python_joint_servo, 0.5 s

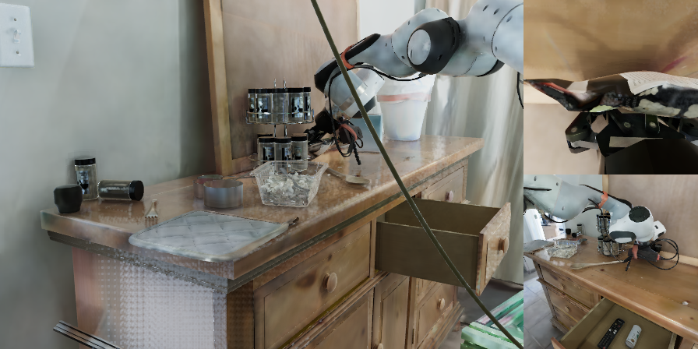R joints -20 65 2 -54 48 147 -73, 886 -236 324, 67 23 -71, -34 94 -1, 60. Camera -231 906 547, 74 -65 -19, -66 -75 0
arm.servo_j([-0.347, 1.132, 0.038, -0.939, 0.843, 2.565, -1.278])
arm.gripper.move(0.060)

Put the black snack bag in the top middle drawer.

arm.servo_j([-0.386, 0.952, 0.011, -1.216, 0.822, 2.543, -1.328])
